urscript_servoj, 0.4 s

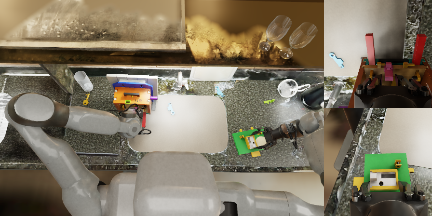R joints -48 -15 -14 85 38 36 -78, 271 -491 88, -11 48 -87, 98 22 -1, 65. L joints -66 -62 113 -131 23 15 49, 424 119 129, 51 -2 -86, 4 100 0, 31. Camera 50 -5 1217, 33 -1 -94, 1 -100 1
servoj([-0.8337, -0.2690, -0.2460, 1.4755, 0.6624, 0.6197, -1.3534]) # right
rq_move(71) # right
servoj([-1.1598, -1.0825, 1.9689, -2.2854, 0.3986, 0.2663, 0.8589]) # left
rq_move(166) # left

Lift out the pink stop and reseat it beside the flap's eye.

rq_move(108) # right
servoj([-1.1347, -1.0893, 1.9812, -2.2724, 0.4149, 0.2819, 0.8499]) # left
rq_move(165) # left
